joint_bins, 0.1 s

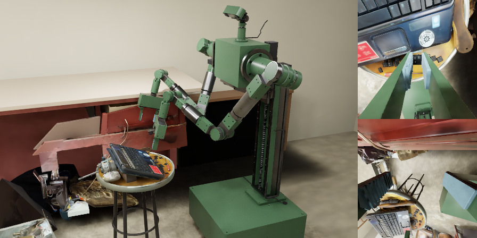R joints 115 -106 -57 -119 -20 117 47, 394 -398 128, 28 1 -96, -96 -3 -28, 86. L joints -113 -117 151 -78 4 103 -52, 446 -62 95, 25 -5 -97, -19 -98 0, 15. Camera 938 1681 909, -32 -88 -34, -94 34 0

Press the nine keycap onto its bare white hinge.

128 128 128 128 128 128 128 255 123 129 125 131 134 121 122 0
